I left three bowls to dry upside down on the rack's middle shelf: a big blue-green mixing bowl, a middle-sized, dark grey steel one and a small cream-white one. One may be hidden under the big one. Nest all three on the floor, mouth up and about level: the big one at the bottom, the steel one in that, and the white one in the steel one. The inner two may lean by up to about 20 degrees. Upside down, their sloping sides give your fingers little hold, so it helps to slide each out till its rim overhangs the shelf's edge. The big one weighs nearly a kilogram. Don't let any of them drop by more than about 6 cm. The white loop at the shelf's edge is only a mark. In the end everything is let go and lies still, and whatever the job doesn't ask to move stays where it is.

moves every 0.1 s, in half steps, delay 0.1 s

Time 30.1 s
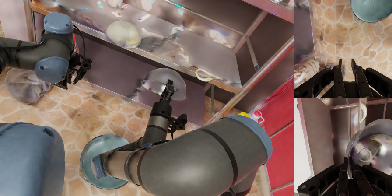C546 R562624393522486597504599514008 L463661391503599517479517404027

R459590511422500518492
R460598503424500518492
R474566501449500513492
R475568498449500513492
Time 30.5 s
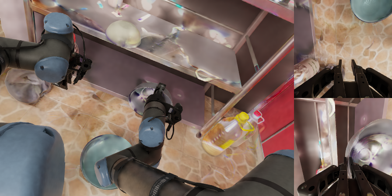C546 R555639395520535591492594466008 L463661391503599517479517404027

R471582497439500513492
R460606491420500518492
R455610477420500516492
R452610468422500518492
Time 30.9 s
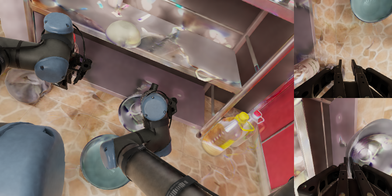C546 R549655394515570569485571431009 L463661391503599517479517404027

R444616447422500516492
R442618435422500518492
R442622423424500516492
R446622424426500515492
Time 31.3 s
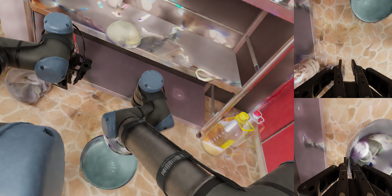C546 R539676384506596527480527406009 L463661391503599517479517404027

R453622431433500514492
R463620438437500513492
R477606451451500511492
R487594462459500509492
